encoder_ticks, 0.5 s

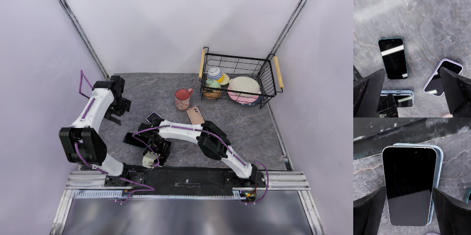R joints 68 135 113 -71 -22 -93, 130 125 31, -39 10 -91, 31 95 -3, 71. L joints -1 91 81 -73 -20 -71, 293 325 159, 10 34 -94, 95 -33 -2, 84. Camera -111 14 854, 50 3 -87, 1 -100 -3
2822,3589,3336,1245,1792,987,71,2031,3087,2964,1214,1819,1237,84

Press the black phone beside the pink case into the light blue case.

2820,3584,3334,1252,1786,992,31,2031,3087,2964,1214,1819,1237,85
